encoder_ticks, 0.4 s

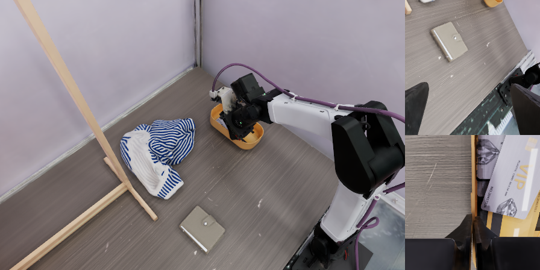R joints -15 104 70 -27 -9 -13, 397 -389 51, 49 4 -87, 1 -100 -3, 3. L joints -33 39 40 -18 19 -36, 185 95 253, 58 -77 -28, -48 -60 64, 87. Camera 148 6 759, 38 -39 -84, -71 -70 0
1878,3236,2841,1739,1947,1900,3,1676,2494,2506,1841,2268,1644,87

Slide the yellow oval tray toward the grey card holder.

1876,3226,2815,1747,1951,1862,1,1676,2494,2506,1841,2268,1644,87
